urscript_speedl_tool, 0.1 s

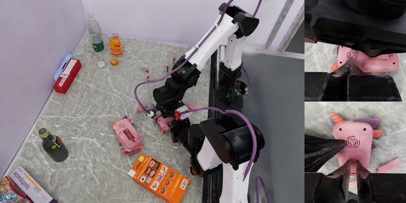R 93 810 517, -20 97 -12, -51 0 86, 12. L 75 811 478, -50 21 84, 86 -1 51, 0. Camera 850, 1 81 59, 100 -1 0

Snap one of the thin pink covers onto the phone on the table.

speedl(in_tool([-0.012, 0.003, 0.005, 0.04, -0.06, 0.01]), a=5) # right
rq_move(223) # right
speedl(in_tool([0.000, 0.000, 0.000, 0.00, 0.00, 0.00]), a=5) # left
rq_move(255) # left
